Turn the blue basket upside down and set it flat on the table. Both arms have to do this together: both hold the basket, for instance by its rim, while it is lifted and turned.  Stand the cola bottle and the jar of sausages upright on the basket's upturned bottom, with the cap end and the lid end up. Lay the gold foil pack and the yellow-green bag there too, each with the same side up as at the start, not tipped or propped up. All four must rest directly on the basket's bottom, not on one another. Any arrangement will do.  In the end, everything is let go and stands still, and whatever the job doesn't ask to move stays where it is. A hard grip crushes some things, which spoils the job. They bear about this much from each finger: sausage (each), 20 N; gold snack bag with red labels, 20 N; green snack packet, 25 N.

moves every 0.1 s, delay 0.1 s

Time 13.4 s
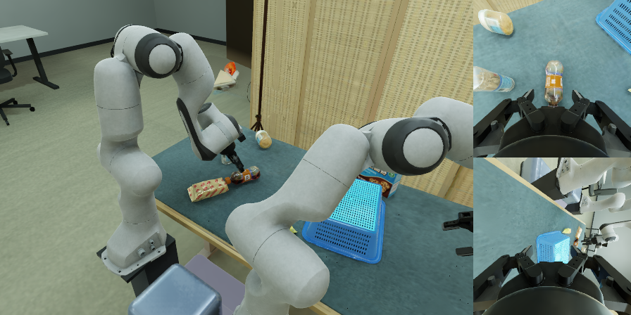C534 R644658386430564533442423527085e581579380 L505690513538591519545500411085e444550447

hold
hold
hold
L505510502
L511521503500502500500
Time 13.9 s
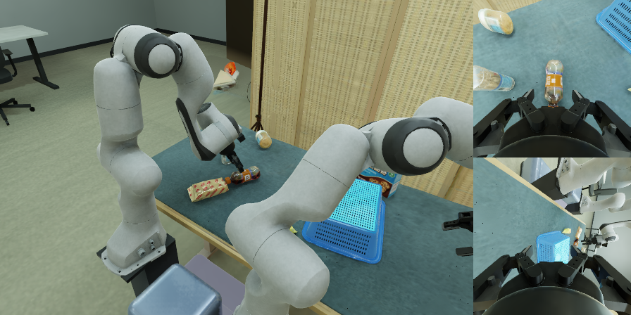C534 R644658386430564533442423527085e581579380 L504691512538591519545500411085e445551448

L516533507
L516537510
L512529509
L510522506
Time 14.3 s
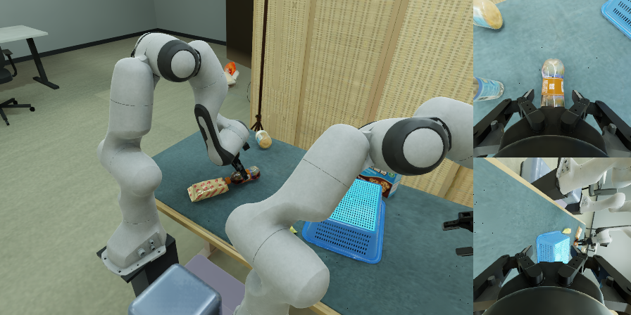C534 R644658386430564533442423527085e581579380 L510703515538591517543499410085e454557457

L506511503
L503507502
L501503501
L500502501
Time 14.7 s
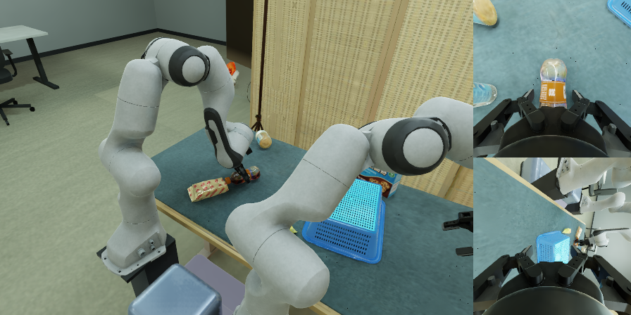C534 R644658386430564533442423527085e581579380 L512708516538591518543500410085e459561460

hold
hold
hold
hold
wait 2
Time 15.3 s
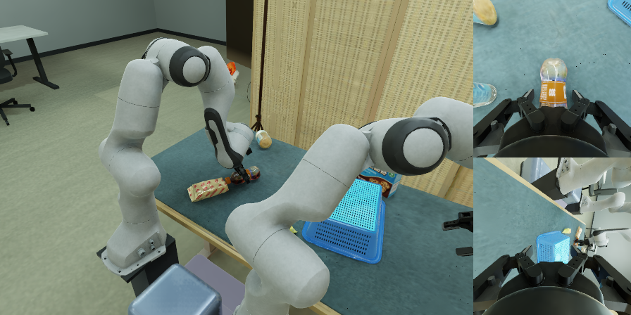C534 R644658386430564533442423527085e581579380 L512708516538591518543500410085e460561460

hold
hold
L500500500500500500460
L500499500500500500460
L500499500500500500460
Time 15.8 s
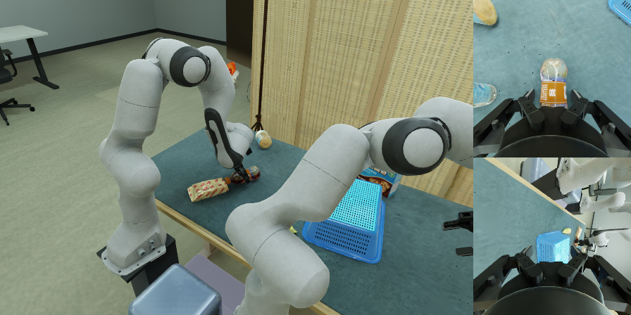C534 R644658386430564533442423527085e581579380 L512708516538591518543500410077e460561460

L500499500500500500460
L501493500500500500460
L501488500500500500460
L503474501499498499460
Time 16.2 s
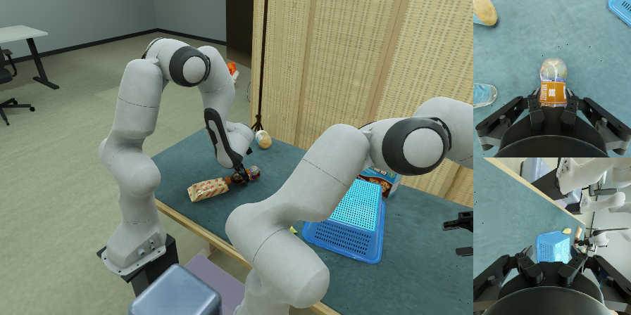C534 R644658386430564533442423527085e581579380 L512707516538591518543500410055e459560459

L504464501498497498460
L510459499496495496490
L509470496495494496490
L514470495493492496490
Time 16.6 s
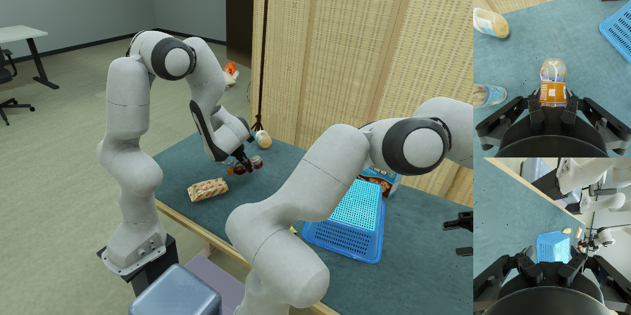C534 R644658386430564533442423527085e581579380 L515694516541590517549494413054e450554453

L510478497494493497490
L524468492490490494490
L518479492492491495490
L530472490490489494490
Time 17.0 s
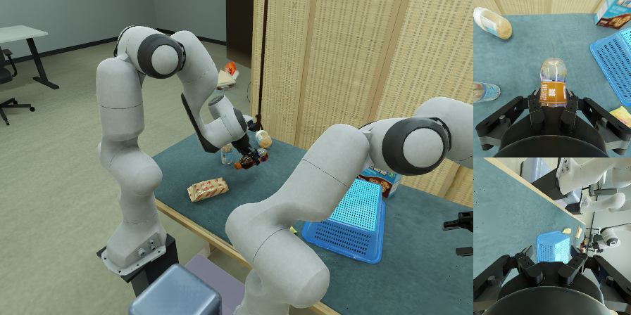C534 R644658386430564533442423527085e581579380 L522683514545589512559481421054e445551447

L540472487483481491490
L555465482479479489490
L554473481478478490490
L550481480476478491490
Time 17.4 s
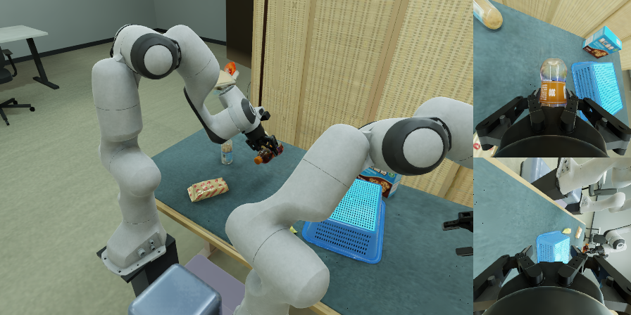C534 R644658386430564533442423527085e581579380 L540671507554584503573455449054e444550445

L553484481474479491490
L554484482474479492490
L553487482473480494490
L553488480472480494490
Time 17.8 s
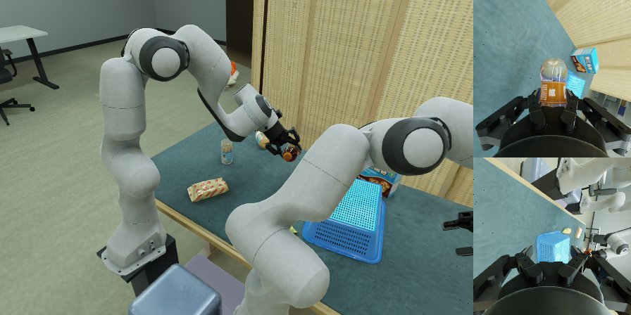C534 R644658386430564533442423527085e581579380 L562665498565576491576435497054e450553447

L554488481471481495490
L554490481471482496490
L555491480470484497490
L556490480470484498490
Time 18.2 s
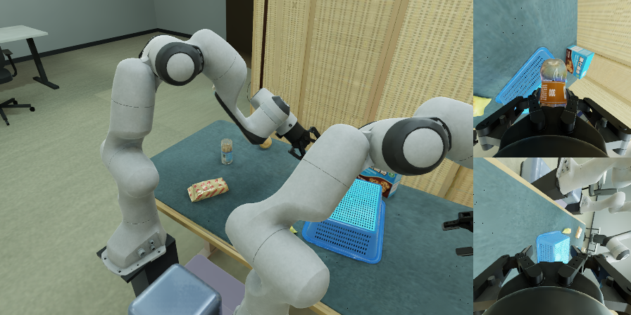C534 R644658386430564533442423527085e581579380 L584662489573565479566441546054e459558452

L557491480470486499490
L559491479471487500490
L561494478472489500490
L562495478474490501490
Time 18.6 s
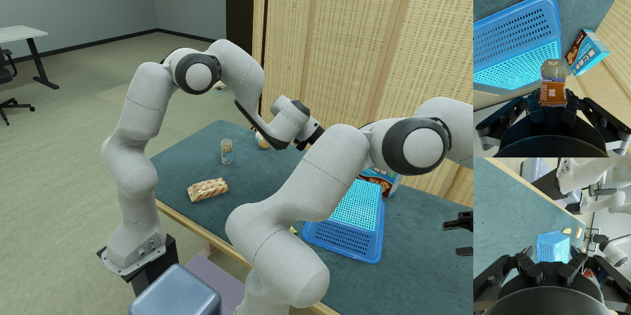C534 R644658386430564533442423527085e581579380 L608659479579553468552470580054e471568456

L556500480478492501490
L550505484483494501490
L531513492489496500490
L517518497494498500490
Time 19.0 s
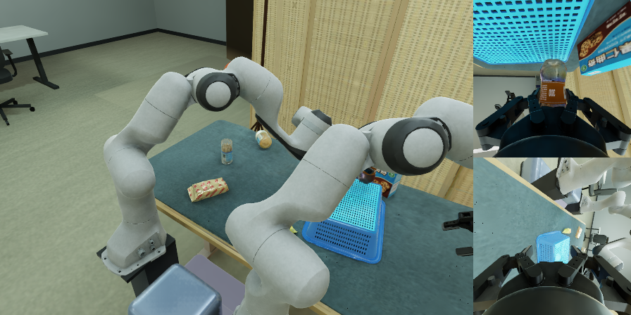C534 R644658386430564533442423527085e581579380 L629661471581544462544497590054e483581459

L504515501
L502508501
L502501500
L501501500
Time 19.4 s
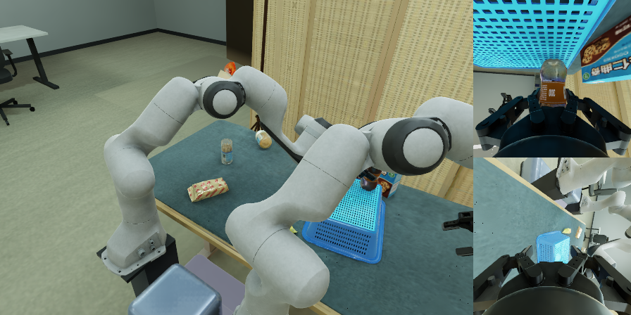C534 R644658386430564533442423527085e581579380 L631668470582543462542500591054e487587460

hold
hold
hold
hold
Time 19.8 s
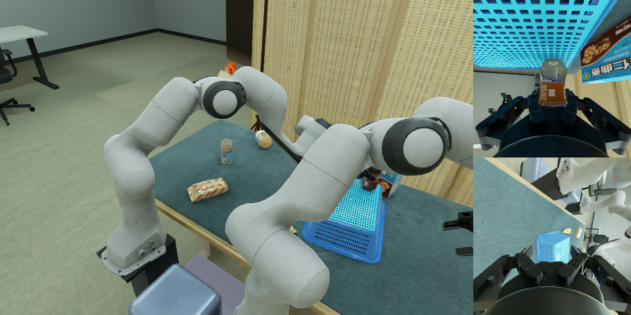C534 R644658386430564533442423527085e581579380 L631668470582543462542500591054e487587460

L501499500500500500530
L500499500500500500530
L498499501500500500530
L496498502500500500523
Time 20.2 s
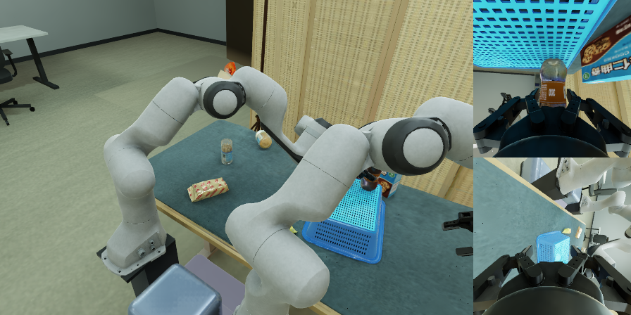C534 R644658386430564533442423527085e581579380 L632668471582543462542500591066e486587460

L488491505500500500515
L481484508500500500507
L468478512503502500500
L460478513505503501500
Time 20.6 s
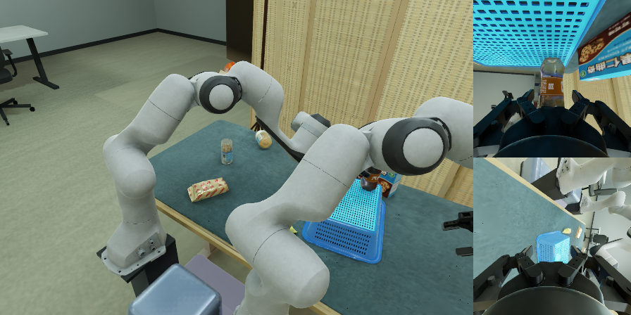C534 R644658386430564533442423527085e581579380 L627664474582543462542499591085e482582460

L445487513510507503500
L436494512516511504500
L432501511519514506500
L433501511520515506500
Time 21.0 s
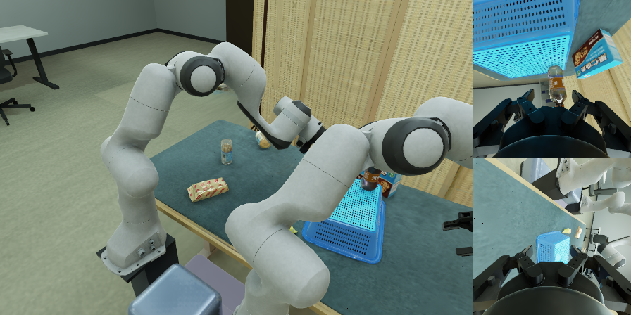C534 R644658386430564533442423527085e581579380 L604660480576553461554484583085e470567458

L435503509520518506500
L435505509520520506500
L436506510520522507500
L437506510521523507500
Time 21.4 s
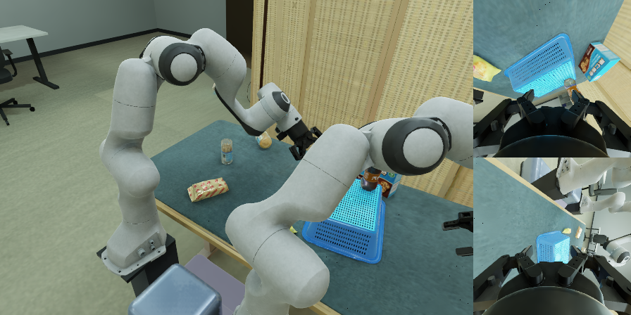C534 R644658386430564533442423527085e581579380 L578661484560570462576466556085e457557453

L437507509519524507500
L437507509518525507500
L437508510516527508500
L438507509516528509500
